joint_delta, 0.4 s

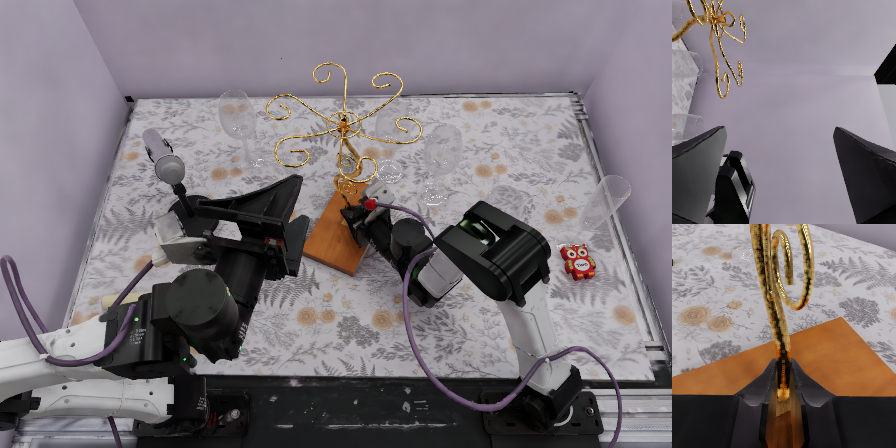R joints 41 126 44 80 2 0, 394 26 58, 78 63 -2, 63 -78 1, 8. L joints -83 46 57 -11 -70 -91, 172 92 417, 97 -22 1, -1 2 100, 90. Camera -169 26 934, 52 2 -86, 0 -100 -3

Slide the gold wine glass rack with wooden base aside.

R489481483488507507492
